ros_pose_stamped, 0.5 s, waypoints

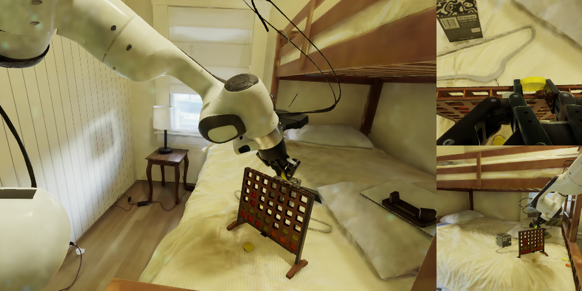R 651 -166 373, 59 -23 -77, -34 -94 2, 30. Camera 30 -280 641, 83 47 -30, 51 -86 5
pose: {position: {x: 0.6508, y: -0.1665, z: 0.3727}, orientation: {x: 0.927, y: -0.160, z: 0.331, w: 0.065}}
gripper: {position: 0.0298}

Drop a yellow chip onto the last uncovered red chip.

pose: {position: {x: 0.6483, y: -0.1678, z: 0.3683}, orientation: {x: 0.929, y: -0.155, z: 0.330, w: 0.071}}
gripper: {position: 0.0000}
